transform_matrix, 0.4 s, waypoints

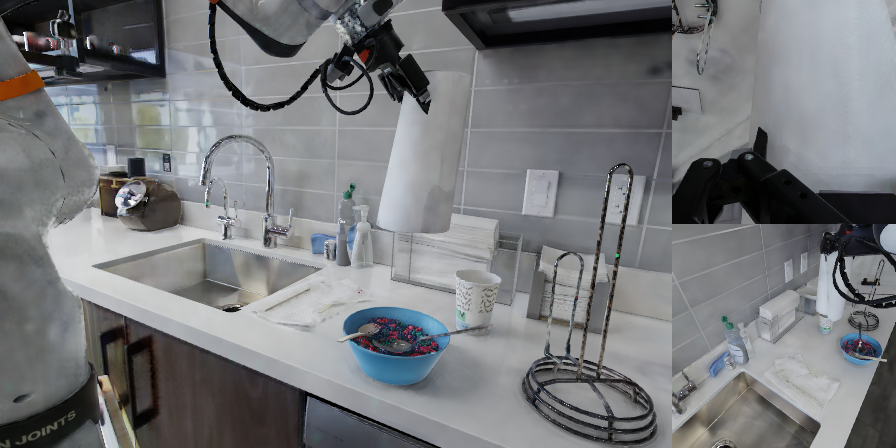R 608 35 424, 55 -33 -77, 52 85 1, 82. Camera 20 -437 370, 62 76 -21, 78 -63 3
matrix: -0.658 0.520 0.545 0.608 0.405 0.854 -0.326 0.035 -0.635 0.007 -0.772 0.424; gripper: 0.082

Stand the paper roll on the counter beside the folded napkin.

matrix: -0.628 0.519 0.580 0.654 0.383 0.855 -0.350 0.146 -0.677 0.003 -0.736 0.305; gripper: 0.043
